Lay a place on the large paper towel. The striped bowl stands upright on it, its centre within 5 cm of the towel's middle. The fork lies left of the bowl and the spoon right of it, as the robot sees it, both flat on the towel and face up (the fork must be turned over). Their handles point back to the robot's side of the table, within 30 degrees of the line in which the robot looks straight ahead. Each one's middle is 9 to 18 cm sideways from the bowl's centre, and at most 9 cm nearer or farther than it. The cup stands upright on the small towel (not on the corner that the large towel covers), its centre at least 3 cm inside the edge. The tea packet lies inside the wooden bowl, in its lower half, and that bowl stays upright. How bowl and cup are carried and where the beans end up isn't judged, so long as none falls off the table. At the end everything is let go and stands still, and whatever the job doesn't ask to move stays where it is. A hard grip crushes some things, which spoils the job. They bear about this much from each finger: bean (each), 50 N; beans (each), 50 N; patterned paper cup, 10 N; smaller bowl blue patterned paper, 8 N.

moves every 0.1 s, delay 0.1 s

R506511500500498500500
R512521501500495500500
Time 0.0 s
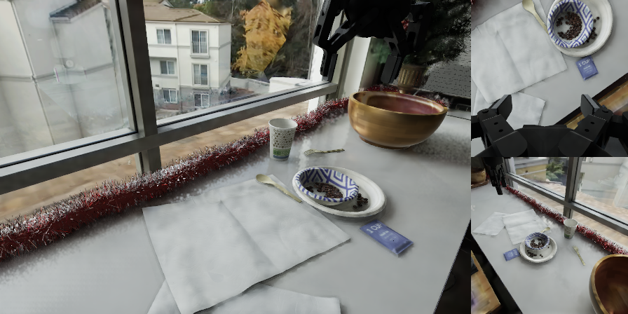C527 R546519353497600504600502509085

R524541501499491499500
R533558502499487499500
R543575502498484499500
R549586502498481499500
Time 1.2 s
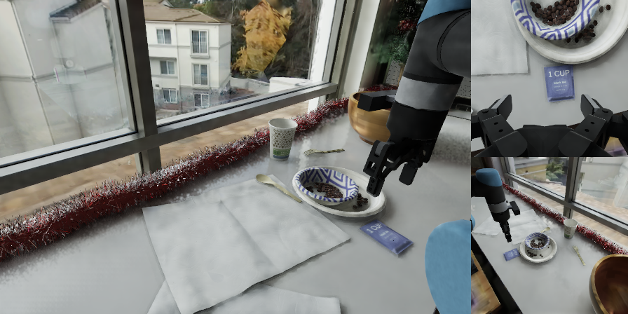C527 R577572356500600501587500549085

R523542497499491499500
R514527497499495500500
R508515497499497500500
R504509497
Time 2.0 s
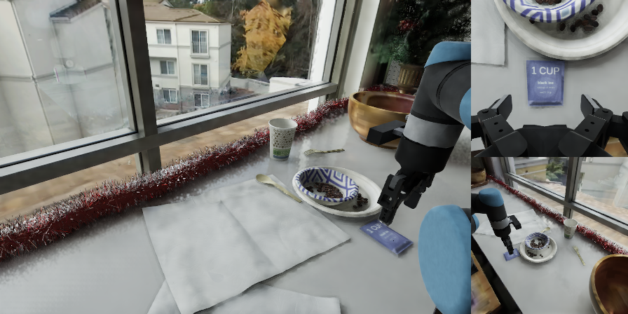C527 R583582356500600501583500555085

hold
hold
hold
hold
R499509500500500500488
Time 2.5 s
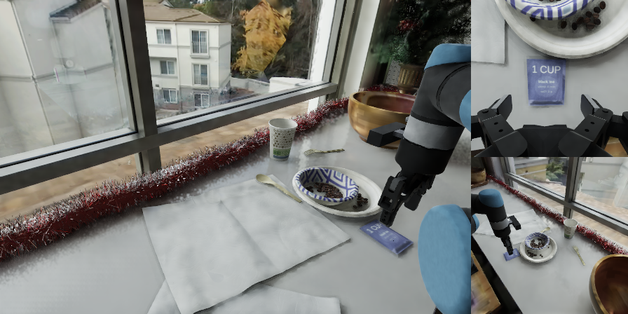C527 R583583355500600500583500555085

R499520499500500500488
R499529499500500500488
R499535499
R499533499500500500495
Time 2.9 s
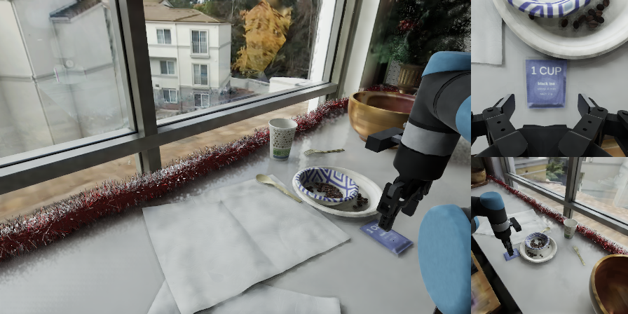C527 R583587355500600500583500555073

R499529499
R499521500
R499513500
R499507500500500500493
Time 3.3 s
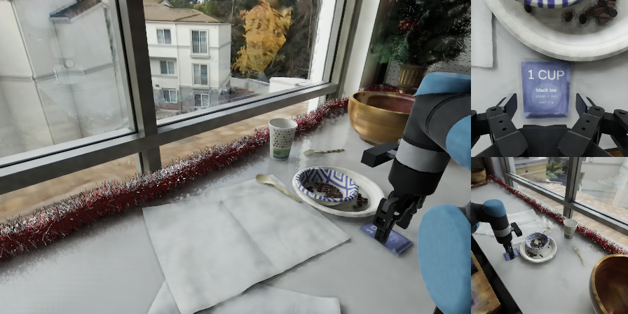C527 R583594355500600500583500555073

R499504500500500500493
R499501500500500500493
hold
R500500500500500500480
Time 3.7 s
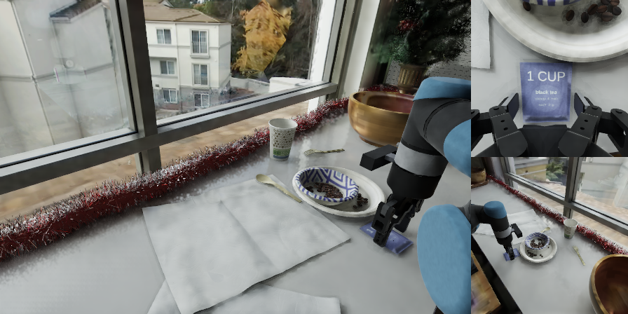C527 R582595355500600500583500555066

R500500500500500500483
R500500500500500500483
R500500500500500500483
R503491495500500500489
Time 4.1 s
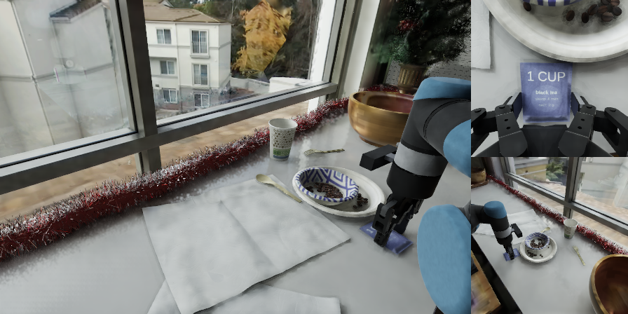C527 R582595355500600500583500555059

R505482490500500500490
R506465490500500500490
R505450492
R504446495
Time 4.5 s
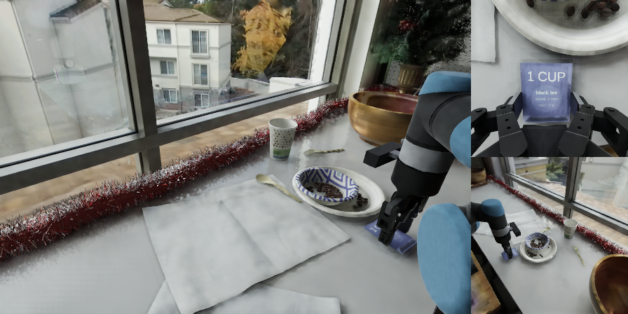C527 R583590353500600499583501555059

R503447497
R502460498
R502473499
R501484500
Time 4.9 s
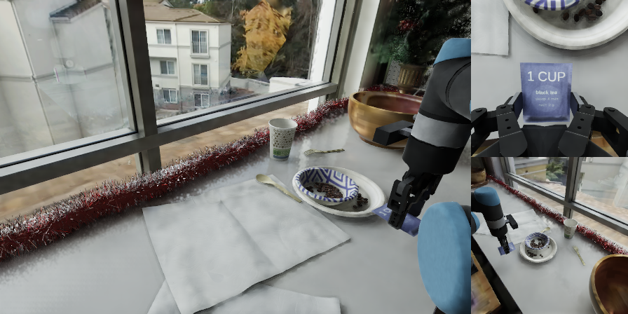C527 R584579352500600499583501555058

R501491501
R501495501
R501497501
R501498501
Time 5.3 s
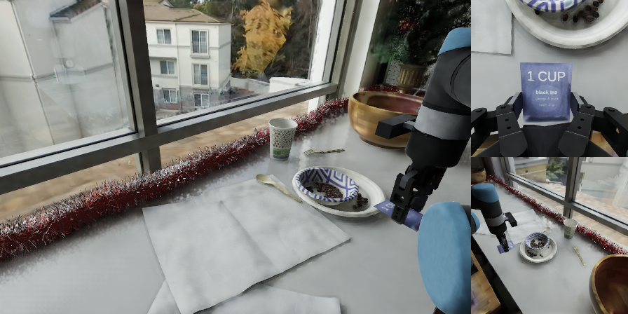C527 R584577352500600499583501555058

R501498501
hold
hold
hold
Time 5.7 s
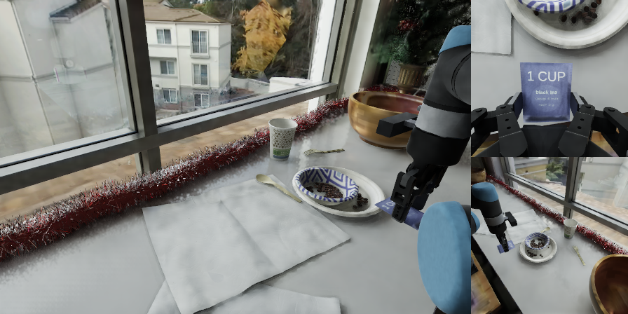C527 R584576352500600500583500555058

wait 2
R505497511500498500490
R510493522500496500490
R520486543500493500490
R528480560500490500490
R536475576500488500490
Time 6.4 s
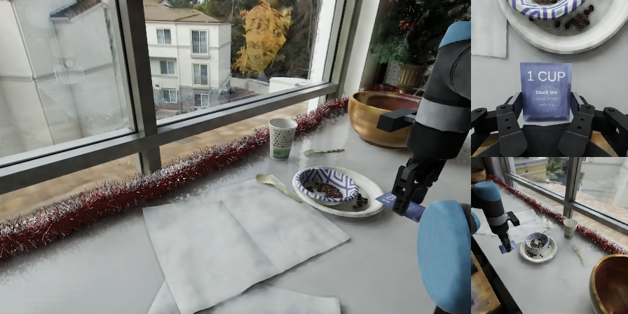C527 R587574358500600500581500558059

R541472587500486500490
R545470594500485500490
R547469598500484500490
R548468599500484500490
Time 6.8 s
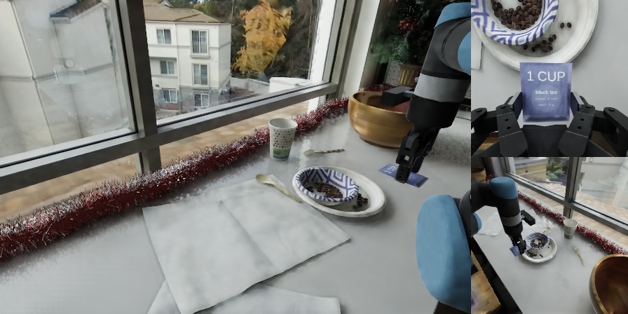C527 R596567379500600500574500568059

R548468600500484500490
R548469600500484500490
R548470601500484500490
R548473601500484500490
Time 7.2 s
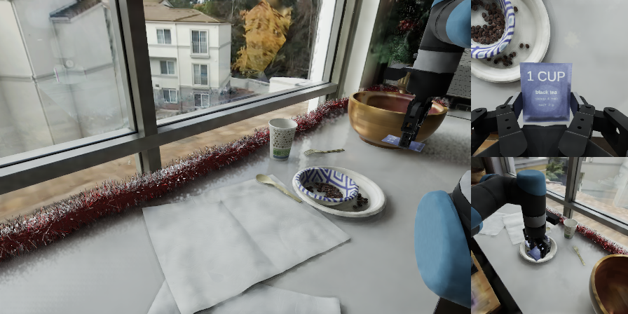C527 R606560401500600500565500576059

R548475602500483500490
R548479602500486500490
R548482603499489500490
R548486604499493500490
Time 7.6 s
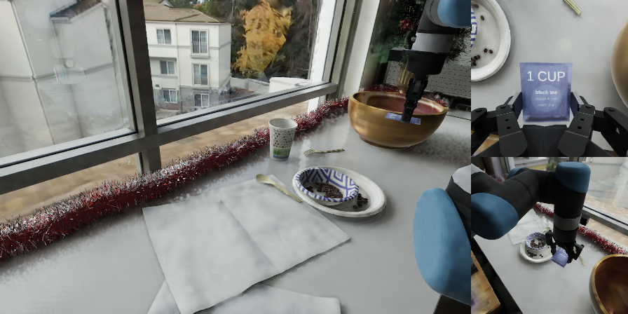C527 R619552429500600500554500584059

R548489604499496500490
R548494604
R548497604
R547511602
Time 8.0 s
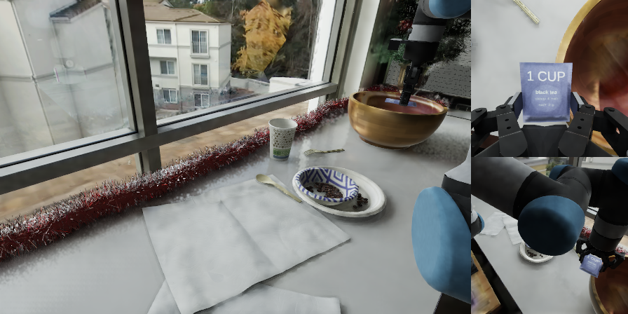C527 R630549454500600500551500586059

R546523599
R538550582
R530572566
R520588543
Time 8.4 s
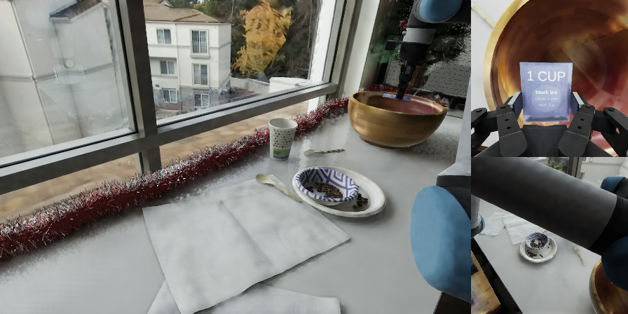C527 R639553474500600500551500586059

R512597526
R507589513
R503580506
R501567501
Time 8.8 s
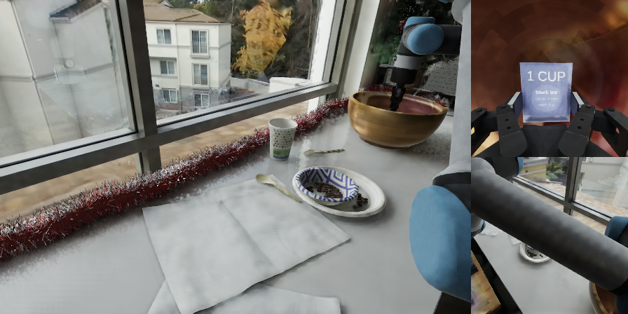C527 R643576483500600500551500586058

R500558499
R500542498
R500529498
R500518498499500500514
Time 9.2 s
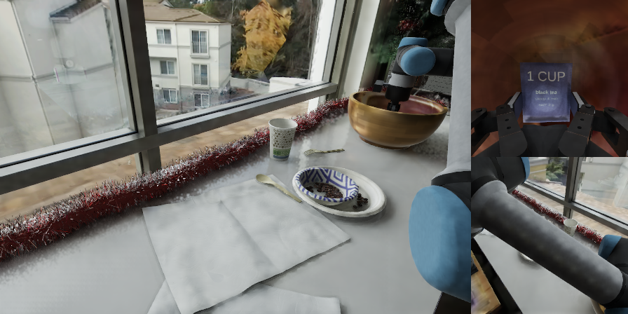C527 R643588484500600500551500586059

R499512498499500500514
R499509498499500500514
R499507498499500500514
R499506498500500500511
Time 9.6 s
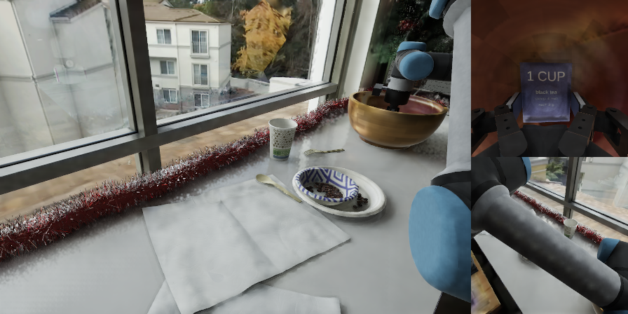C527 R643590483500600500551500586072

R499504498
R499502499
hold
hold
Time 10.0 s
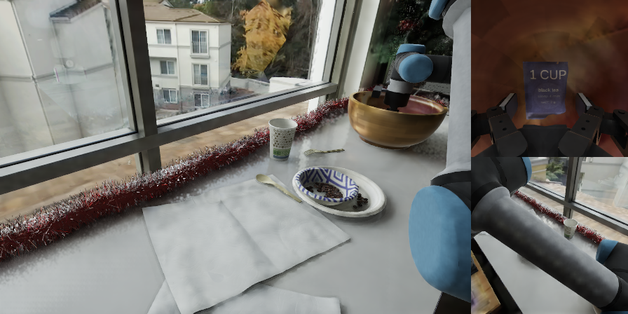C527 R643591483500600500551500586072

R500498501
R500498501
R500498501
R500498501
R500498501
R500498501
R500498501
R500485500
R500473499
R499450498
R499431497
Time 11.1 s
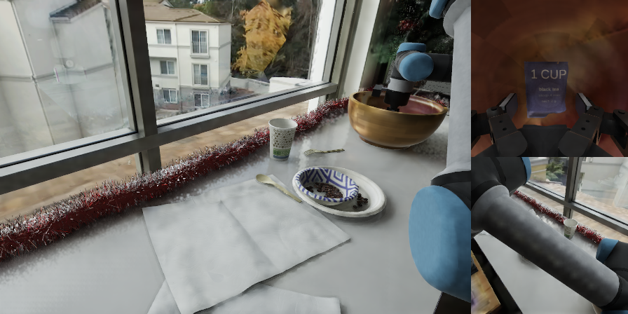C527 R643588483500600500551500586072

R498415495
R497405494
R486402489501500502513
R476402484502500503513
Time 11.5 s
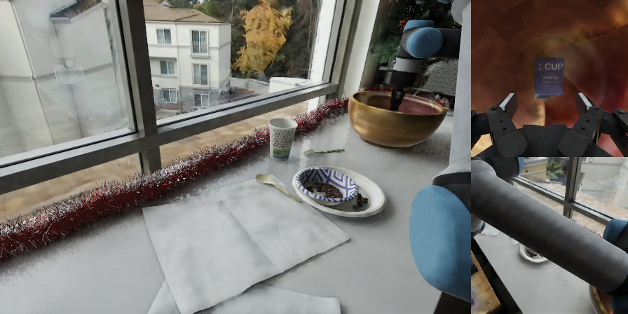C527 R642568482500600500551500586072

R455413475506500509513
R437424467509500515513
R420442460513500520505
R408457454515500524500
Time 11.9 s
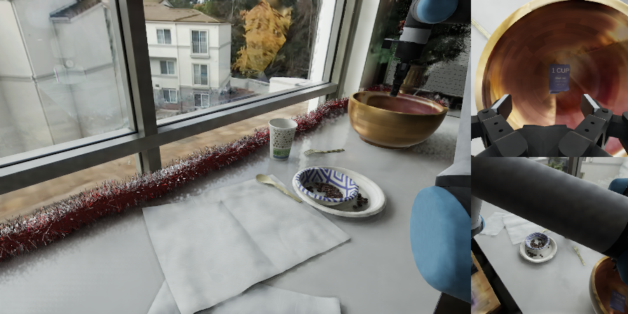C527 R631548476491600505551500586085

R401475450516500526500
R397487448516500527500
R396501447516500527500
R396511447516500526500
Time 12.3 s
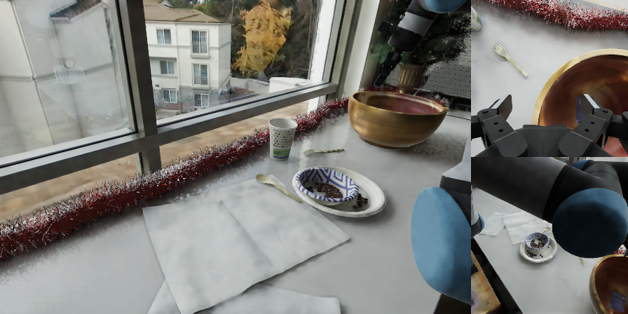C527 R608542464470594518551500586085

R397521448515499525500
R399528448514499524500
R401536449514499523500
R403542449513500522500
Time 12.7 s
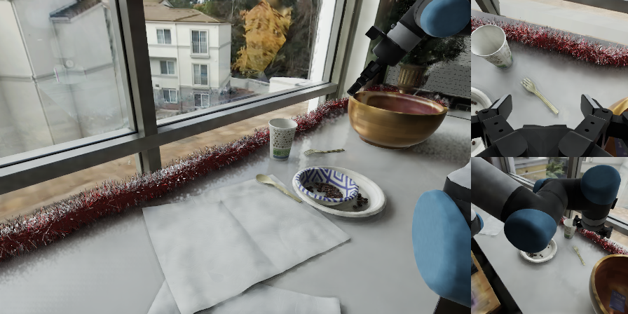C527 R584547452451583528551500586085

R410544452512500520500
R416545454511500518500
R431539461509500515500
R444534468507500512500
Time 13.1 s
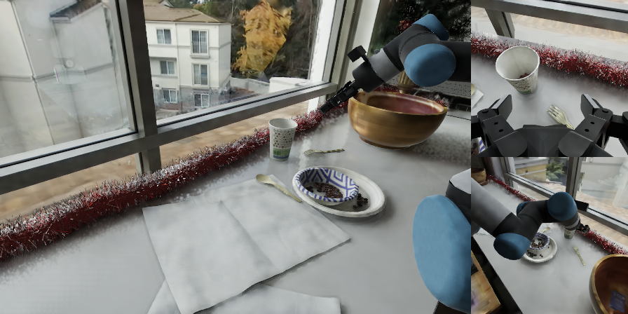C527 R563558441439570536551500586085

R462525477504500508500
R476517485502500505500
R487510491
R493507495
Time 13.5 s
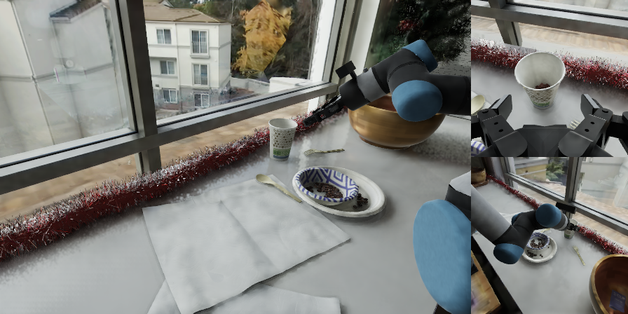C527 R554563436435565539551499586085

R496505497
R498504497
R499503498
R499502498
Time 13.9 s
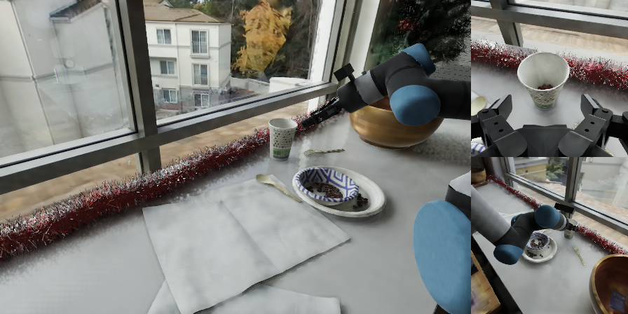C527 R553563436434564539551500586085

hold
hold
hold
hold
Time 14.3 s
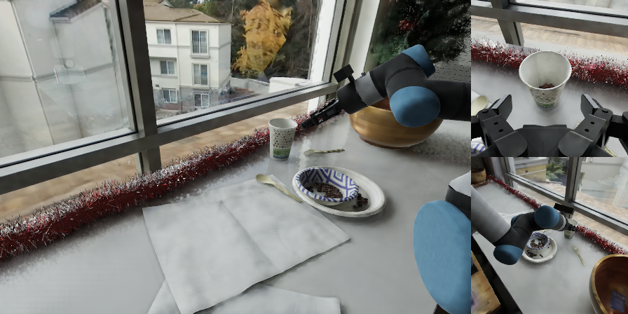C527 R553564435434564539551500586085

hold
R493507505
R486515509
R475526515
R468534519
R465536521
R465536521
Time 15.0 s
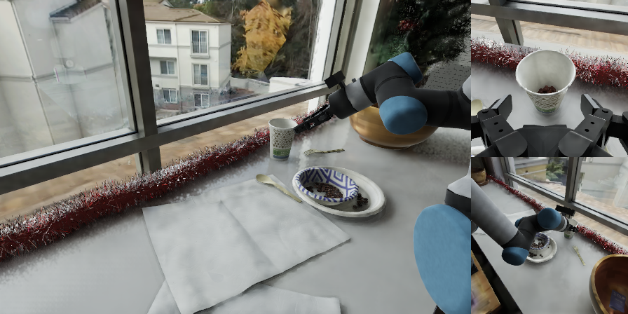C527 R547570439434565538551501586085

R469531519
R474526517
R482518512
R489511508
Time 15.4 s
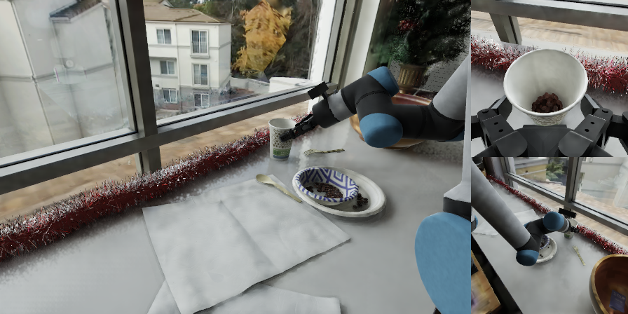C527 R540577442434565538551501586085

R494505505501500500495
R497502503501500500495
R499500503501500500495
R500500502
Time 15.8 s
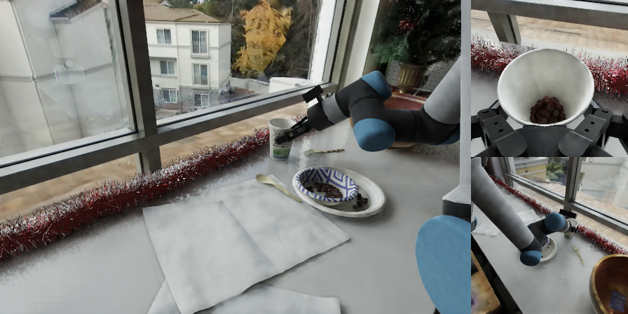C527 R538579443434564539551500586084

R500494501
R501488500
R501479500
R501470500
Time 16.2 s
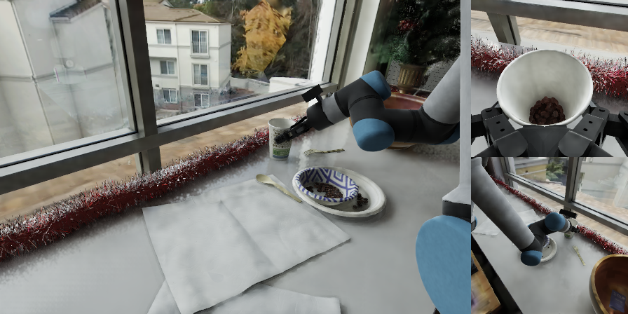C527 R538578444434564539551500586080

R501457500
R501447500
R501446500
R501449500
